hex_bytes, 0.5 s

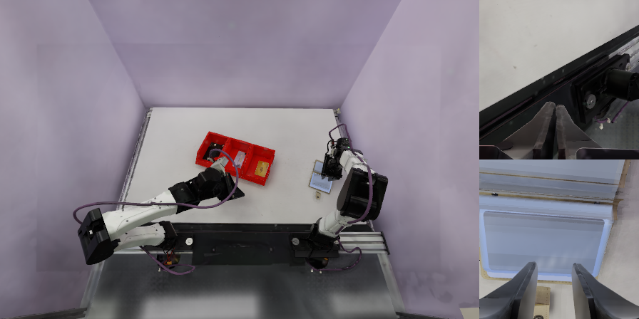R 414 917 454, 10 96 26, 95 -2 -30, 23. L 7 788 321, 72 55 42, 65 -74 -15, 0. Camera 969, 0 86 52, 100 0 0

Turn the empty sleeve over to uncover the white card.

6D27FC77E801957803FFF800800800800800800FFF
